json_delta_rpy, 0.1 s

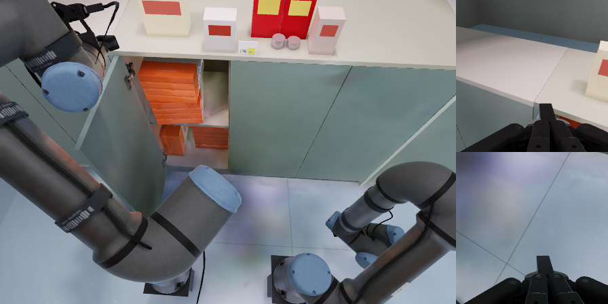R 254 -448 233, 32 45 -83, 51 -82 -24, 0. L 413 366 1056, 85 37 -37, 41 -91 3, 0. Camera -111 7 1454, 51 3 -86, 7 -100 0

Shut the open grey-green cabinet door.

{"left": {"position": {"x": 2.9, "y": 5.2, "z": -8.1}, "rotation": {"roll": -2.2, "pitch": 1.0, "yaw": 0.0}}}
